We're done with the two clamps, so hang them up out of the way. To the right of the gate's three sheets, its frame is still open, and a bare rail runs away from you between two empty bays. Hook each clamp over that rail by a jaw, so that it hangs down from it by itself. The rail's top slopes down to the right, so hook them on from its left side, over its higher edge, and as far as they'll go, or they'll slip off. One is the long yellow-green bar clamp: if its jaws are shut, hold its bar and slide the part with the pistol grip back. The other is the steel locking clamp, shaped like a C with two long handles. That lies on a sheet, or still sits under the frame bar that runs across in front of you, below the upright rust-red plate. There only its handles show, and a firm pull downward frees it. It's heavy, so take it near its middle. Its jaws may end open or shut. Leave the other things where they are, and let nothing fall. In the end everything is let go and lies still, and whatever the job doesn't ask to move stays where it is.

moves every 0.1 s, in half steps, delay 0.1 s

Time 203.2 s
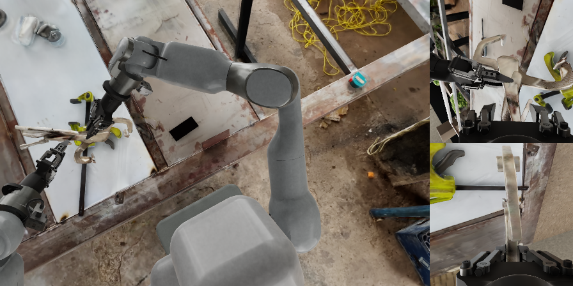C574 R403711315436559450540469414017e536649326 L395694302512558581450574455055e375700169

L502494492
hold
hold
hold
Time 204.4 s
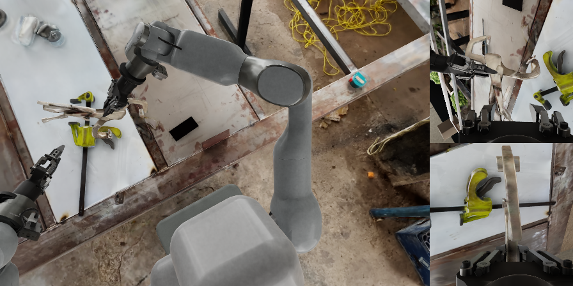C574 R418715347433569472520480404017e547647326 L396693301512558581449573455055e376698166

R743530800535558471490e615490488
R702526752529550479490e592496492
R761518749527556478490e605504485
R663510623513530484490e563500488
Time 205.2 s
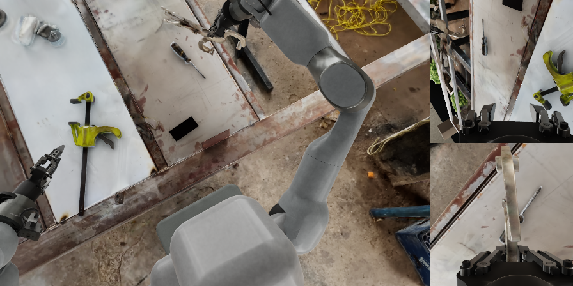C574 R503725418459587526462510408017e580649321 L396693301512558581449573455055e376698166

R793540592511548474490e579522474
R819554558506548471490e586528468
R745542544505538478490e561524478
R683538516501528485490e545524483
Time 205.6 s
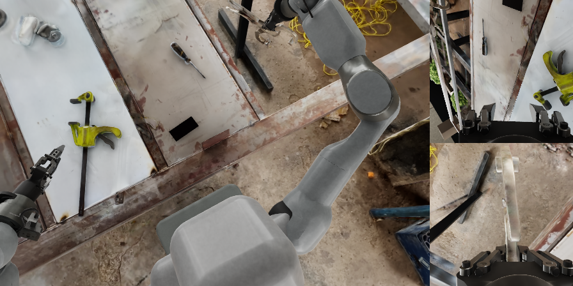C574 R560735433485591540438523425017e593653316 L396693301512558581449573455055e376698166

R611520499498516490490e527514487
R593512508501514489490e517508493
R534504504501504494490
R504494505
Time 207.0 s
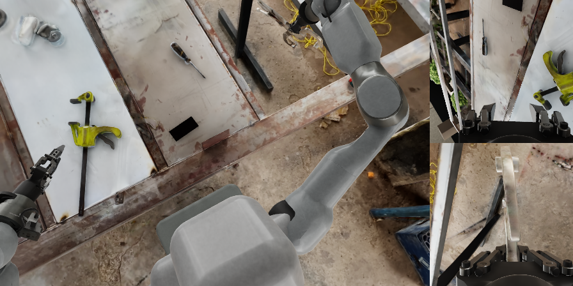C574 R573738433494591541436527429017e594655316 L396693301512558581449573455055e376698166

R561654457478476430490e422502550
R588700435468462402490e384514571
R605708419460446387490e359538580
R602690416456432385490e347564578
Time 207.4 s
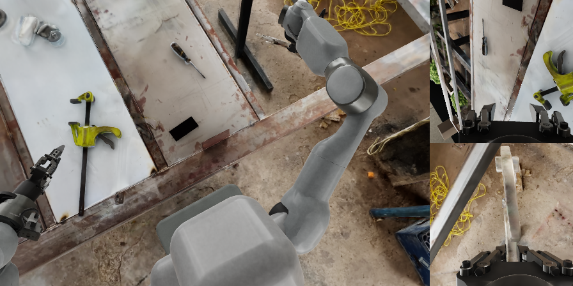C574 R590770424541586530478541411017e578659326 L396693301512558581449573455055e376698166

R586666416455426395490e347584565
R567638424455430413490e362594548
R548606437461442432490e389590530
R530564459475462458490e431562516
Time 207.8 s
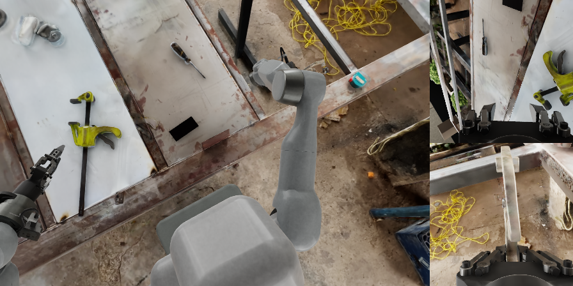C574 R602798411570561537540509409017e554671336 L396693301512558581449573455055e376698166

R517526480488484480490e470528505
R514500494497496492490
R514492498
R515494497
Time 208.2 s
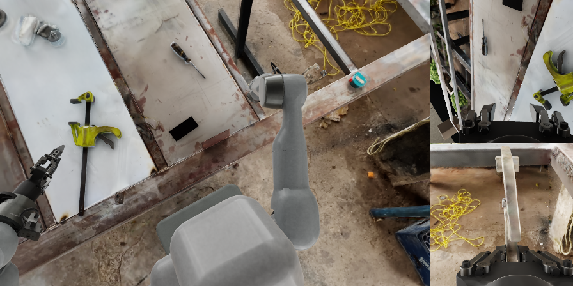C574 R602802408572558540548501412017e548677337 L396693301512558581449573455055e376698166

R517494498
R516492499
R513496498
R508498497
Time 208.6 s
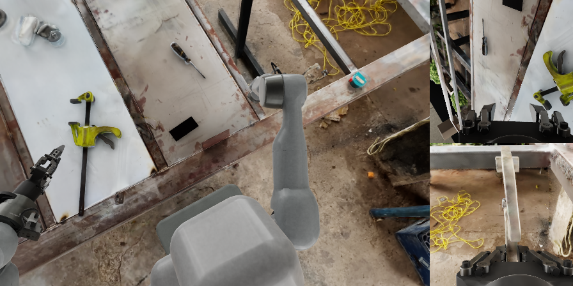C574 R604801408572557540548501412017e548677337 L396693301512558581449573455055e376698166

R505500498
hold
hold
hold
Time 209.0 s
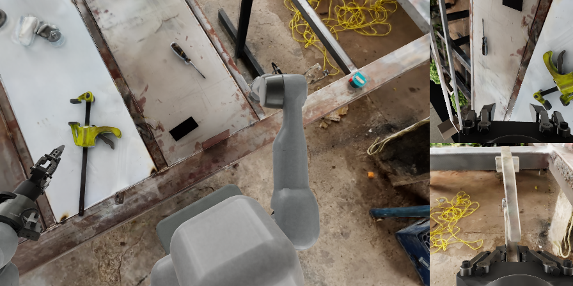C574 R604801408573556539547500412017e548677337 L396693301512558581449573455055e376698166

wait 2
R511498506
R521498511501500498490
R528498515
R527500514502500496490
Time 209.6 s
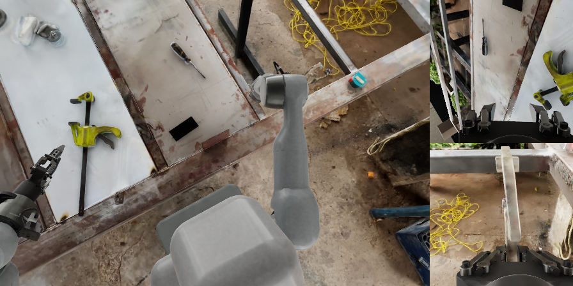C574 R608801410573555540547500412017e550678337 L396693301512558581449573455055e376698166

R526500516e529514501
R526500516e533514501
R519502507502502501490
R517504507502502496490
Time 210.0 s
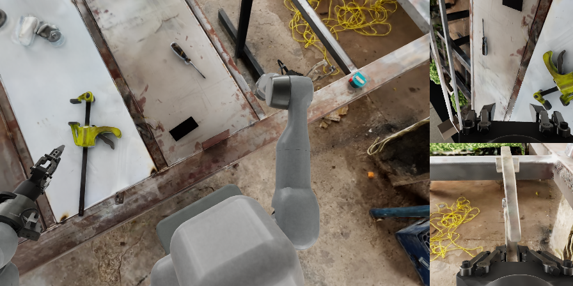C574 R613800413574554540547500412017e553681338 L396693301512558581449573455055e376698166

R519504512
R523502516503500495490
R526500516503500495490
R528500515504500493490
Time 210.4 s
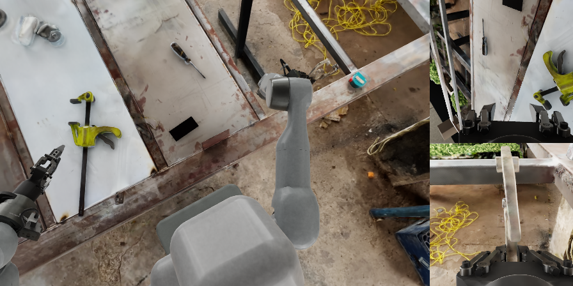C574 R617801415576550541547500412017e553684338 L396693301512558581449573455055e376698166

R528500515503500495490
R520502510e513514500
R520502510502500496490
R521504511
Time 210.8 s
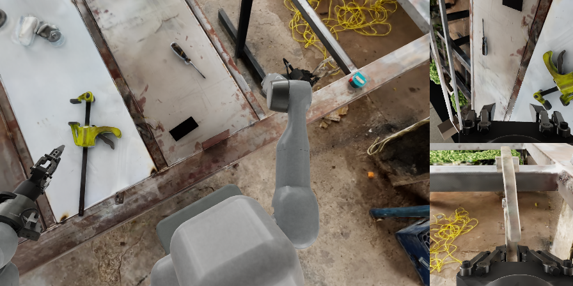C574 R621800418578547542547500412017e555688338 L396693301512558581449573455055e376698166

R525504513504500497490
R527502514
R527504514502500496490
R526504516
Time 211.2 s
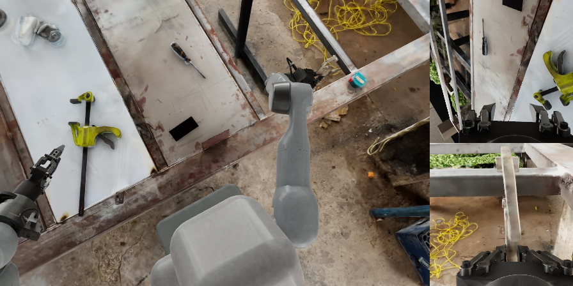C574 R627801420579545542547501412017e556692338 L396693301512558581449573455055e376698166

R526504516502500496490
R525502513
R523504512502500496490
R525504513
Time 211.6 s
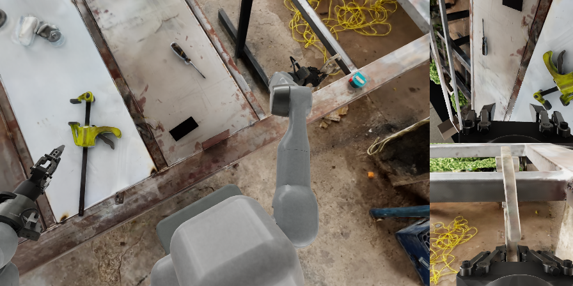C574 R631801423580542543547500412017e557696338 L396693301512558581449573455055e376698166

R521504511
R521502511
R519502512
R520502510
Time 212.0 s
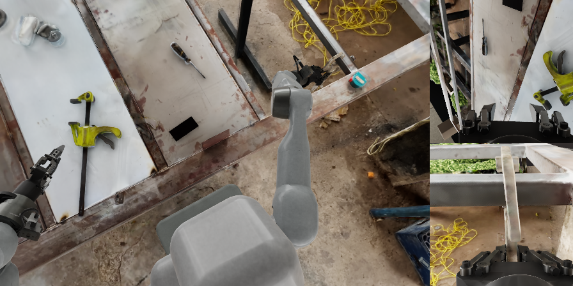C574 R635802425580542543547500412017e559699337 L396693301512558581449573455055e376698166

R518504509
R516504508
R516502508
R516500508
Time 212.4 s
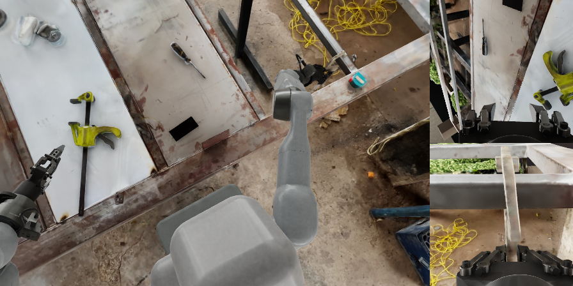C574 R638803427580542543547500412017e560702337 L396693301512558581449573455055e376698166

R513500505
R511500506
R511500506
R511500506
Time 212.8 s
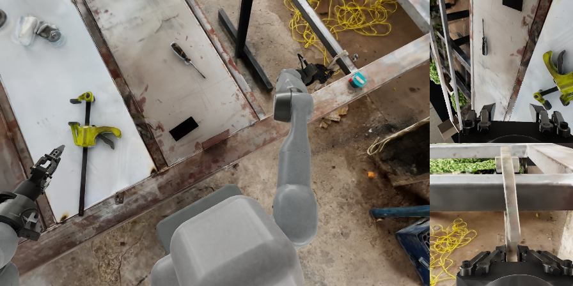C574 R640803428580542543547500412017e561704337 L396693301512558581449573455055e376698166

R511500506
R511500506
R511500506
R509500505
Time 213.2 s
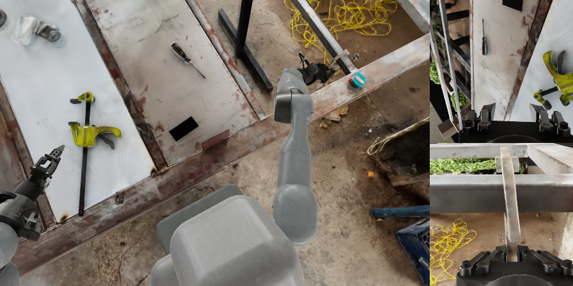C574 R642804429580542543547500412017e562706336 L396693301512558581449573455055e376698166

R509500505
R509500505
R512500504
R512502504
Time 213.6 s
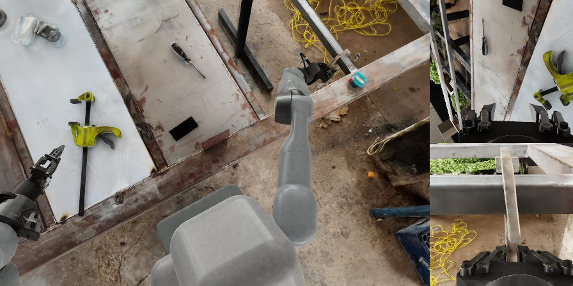C574 R643804429580542543547500412017e562708336 L396693301512558581449573455055e376698166

R512502504
R511502506
R507500504
R504500500
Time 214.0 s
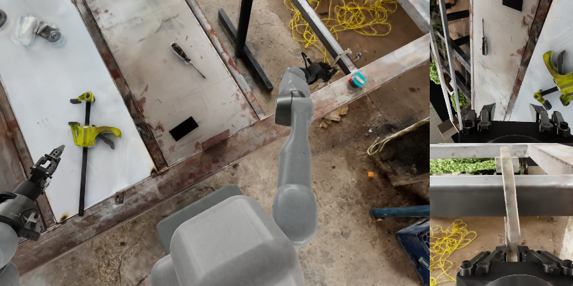C574 R645804430580542543547500412017e563709335 L396693301512558581449573455055e376698166

hold
hold
R504502500
R504506500
R504508502501500498514
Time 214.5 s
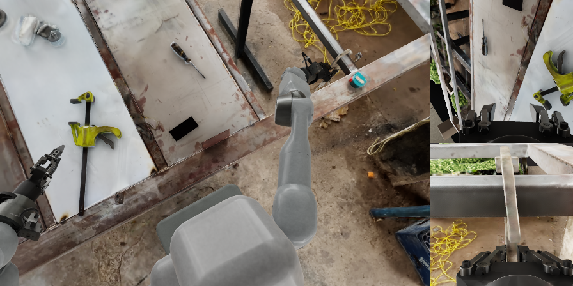C574 R645804430580542543547501412017e563710335 L396693301512558581449573455055e376698166

R504512500
R501512498500500500523
R497518492496500503515
R489514487496500503514
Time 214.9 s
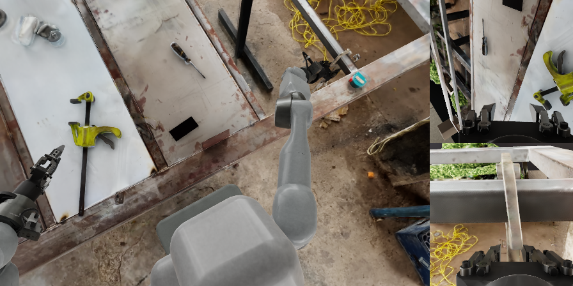C574 R646803432581539544547501412035e563712335 L396693301512558581449573455055e376698166

R481508484496500503507
R473504483
R468500483
R466500482
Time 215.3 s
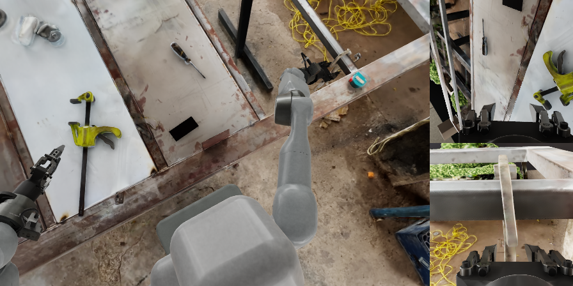C574 R643802429581539544547501412045e562707336 L396693301512558581449573455055e376698166

R466500482
R468502483
R452488475498500504512
R435476464498500504512
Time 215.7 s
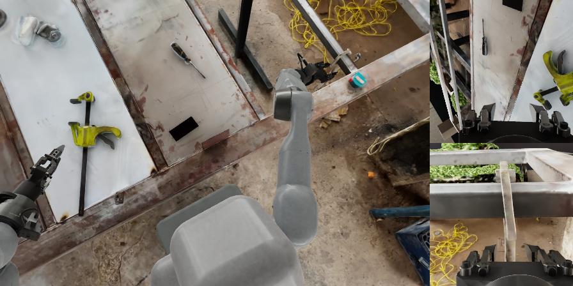C574 R638799426581539543547501412048e559698337 L396693301512558581449573455055e376698166

R418458462496498503521
R415444460496498503515
R429452468495500504510
R443466475
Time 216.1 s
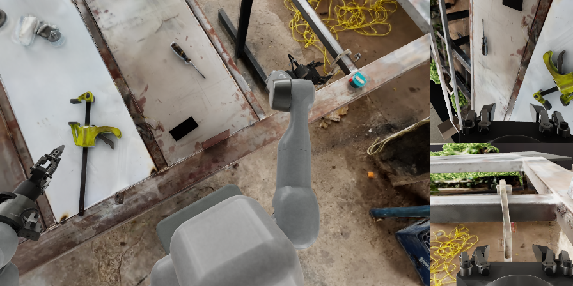C574 R624788419581540543547501412069e555683338 L396693301512558581449573455055e376698166

R470486484
R485502490
R495510493
R495512493
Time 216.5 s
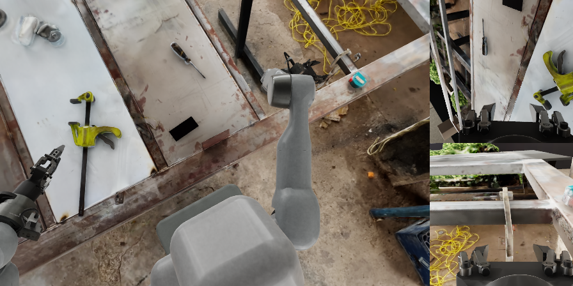C574 R621785418581540543547501412069e553678337 L396693301512558581449573455055e376698166

R495512493
R495510493
R495510493
R496506495
R498504499
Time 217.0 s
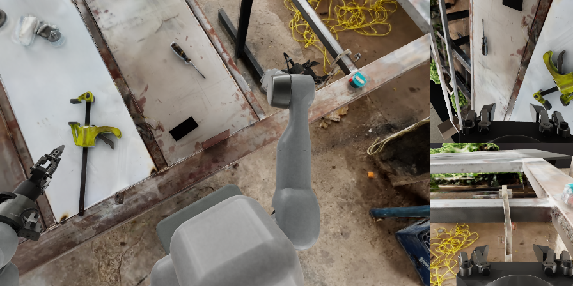C574 R621786417580541543547500412069e553678337 L396693301512558581449573455055e376698166

R499504497
hold
hold
hold
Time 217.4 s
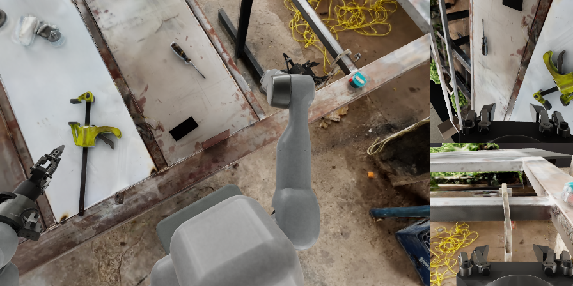C574 R621786417580541543547500412069e553678337 L396693301512558581449573455055e376698165

hold
L503502499e501500498
L504506497498500495500e503496495
L507512495496498487500e505492487
L506516492495496479500e509486478
L510518489496496473500e512482472
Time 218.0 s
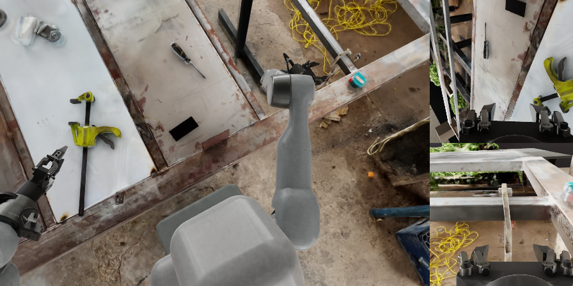C574 R621786417580541543547500412069e553678337 L398695300516558580456577453055e377696163

L508522489493494467500e515478467
L506522488490492463500e516472470
L506516489492490460500e518462466
L502514492491486457500e521450464
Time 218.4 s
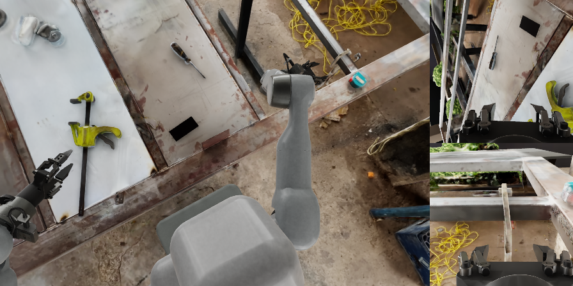C574 R621786417580541543547500412069e553678337 L401698298529556578480583448055e380691158

L496512495490482454500e521442468
L490508502489478452500e522438475
L481506506488474453500e521430482
L475506514488470453500e521422491
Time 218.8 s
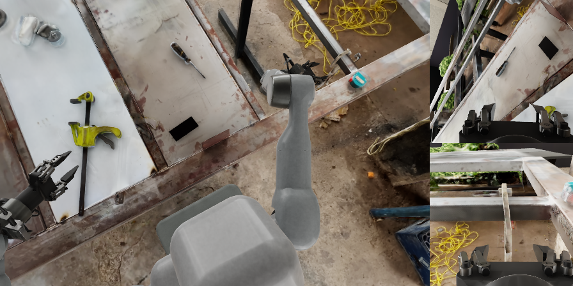C574 R621786417580541543547500412069e553678337 L401699298537549579517580442055e384678153

L465506520487468455500e520418501
L458512525485466456500e517414515
L449516532484462458500e516412526
L445526537483460459500e514412539
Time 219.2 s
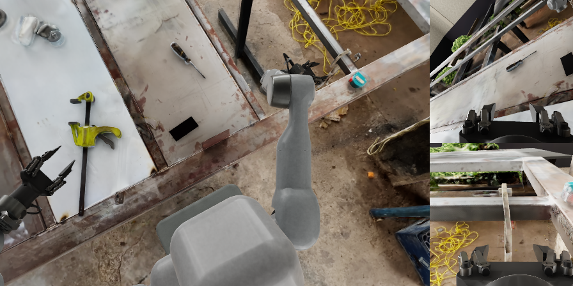C574 R621786417580541543547500412069e553678337 L395700302534545583552565444055e387664154

L443536540483460464500e512416551
L442546542479458467500e510420564
L445556541477458470500e507426573
L447566540477460475500e506434584
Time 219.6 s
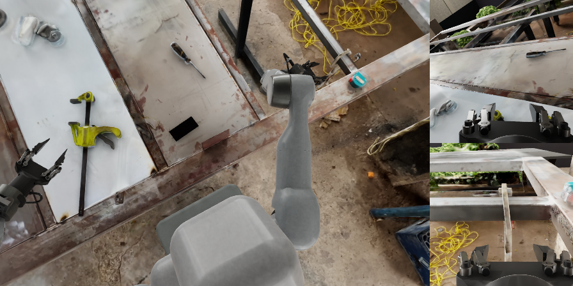C574 R621786417580541543547500412069e553678337 L383708312519549585584536460055e390646167

L454578537476462476500e504442592
L461586532474464480500e502452596
L470592527473466482500e503464598
L479594523473468483500e502474600
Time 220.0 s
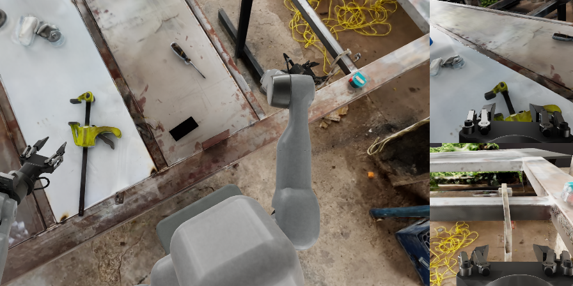C574 R621786417580541543547500412069e553678337 L374724319506561579597516481055e390636185

L486598518473470486500e503482598
L495596513475474487500e503490594
L502594505474478489500e504498588
L506586501478480491500e504502579
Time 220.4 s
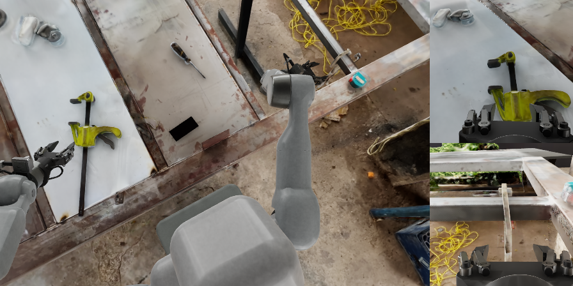C574 R621786417580541543547500412069e553678337 L373744321498574567600503499055e391633203

L511576501481482493500e504506570
L513568496483486493500e503508560
L511554497485490494500e505508547
L508538497488494496500e504506536
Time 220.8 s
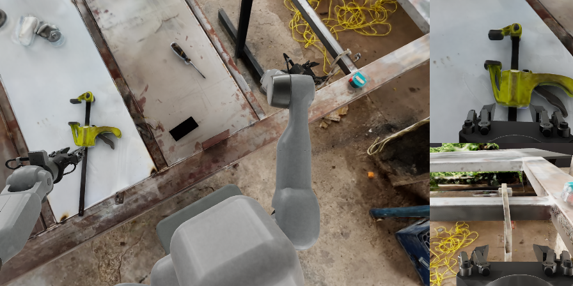C574 R621786417580541543547500412069e553678337 L376757320496582557599498511055e392634215

L504522500494496499500e502504522
L500508500e501502507
hold
hold
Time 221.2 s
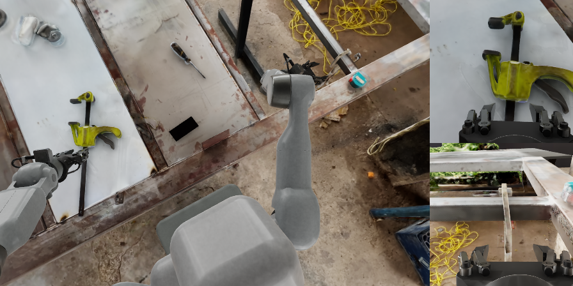C574 R621786417580541543547500412069e553678337 L376760320495584555599498512055e392634218

hold
hold
L500504504500502500517
L500508509500502500517
L499514515500500500528
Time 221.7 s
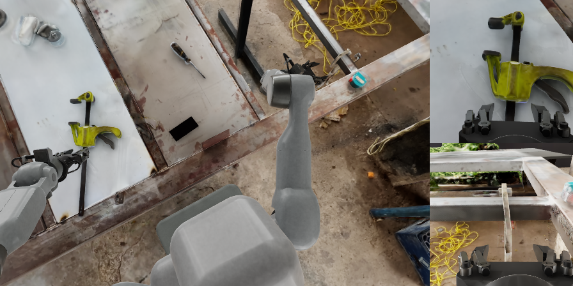C574 R621786417580541543547500412069e553678337 L376761321495584555599498512069e391635219

L498516521500500500519
L497512514500500500512
L498512512
L499514515
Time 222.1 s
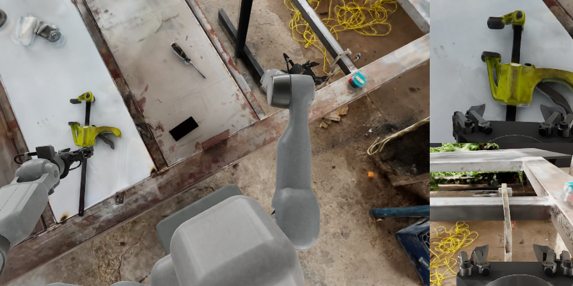C574 R621786417580541543547500412069e553678337 L376763324495584555599498512087e391637223

L500518518
L498510512
L500510509
L499510511
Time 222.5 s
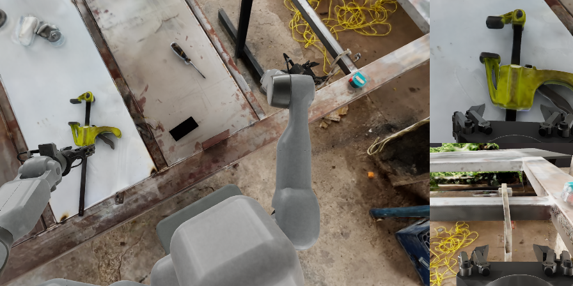C574 R621786417580541543547500412069e553678337 L375766326495584555599498512087e390639226

L499514511
L499512511
L500512509
L501508507
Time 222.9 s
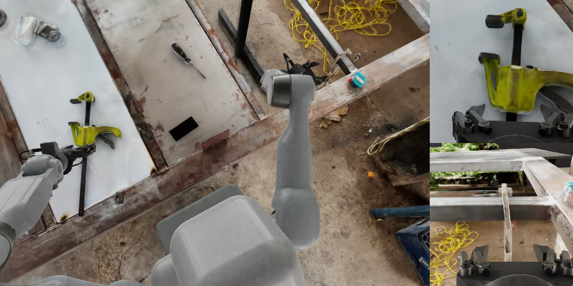C574 R621786417580541543547500412069e553678337 L375769328495584555599498512087e390641228

L499506506
L499506506
L499508506
L501508507
